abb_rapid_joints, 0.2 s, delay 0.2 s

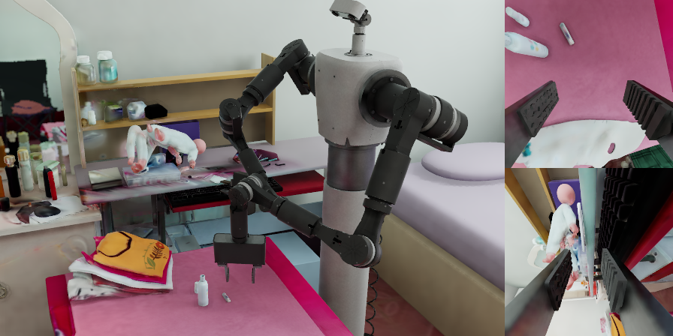R joints -34 112 -39 -63 46 140 -106, 363 -291 216, 44 -89 -4, 3 6 -100, 29. L joints -116 -78 143 -98 -37 99 57, 477 225 141, -7 -16 -99, -91 42 0, 70. Camera 948 1613 1017, -32 -88 -34, -94 34 0
T_ROB_R: MoveAbsJ [-33.8,111.6,-39.4,-62.7,46.0,140.5,-105.8], vmax, fine, tool0;
T_ROB_R: g_MoveTo 29.4;
T_ROB_L: MoveAbsJ [-116.4,-77.8,143.2,-98.3,-37.5,98.7,57.1], vmax, fine, tool0;
T_ROB_L: g_MoveTo 69.6;

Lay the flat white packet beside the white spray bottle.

T_ROB_R: MoveAbsJ [-34.0,112.8,-44.4,-64.1,47.7,140.8,-107.3], vmax, fine, tool0;
T_ROB_R: g_MoveTo 29.7;
T_ROB_L: g_MoveTo 69.7;
